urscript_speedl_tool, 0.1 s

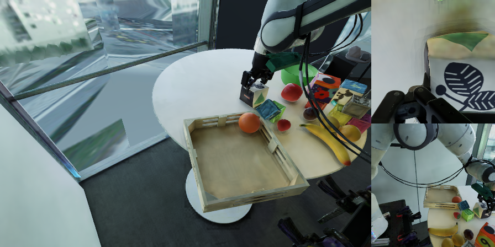R 286 444 626, 1 100 -2, -90 0 -43, 72. Camera 498, 0 72 70, 100 0 0

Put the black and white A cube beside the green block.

speedl(in_tool([-0.001, 0.004, 0.003, 0.00, 0.00, 0.00]), a=5)
rq_move(161)
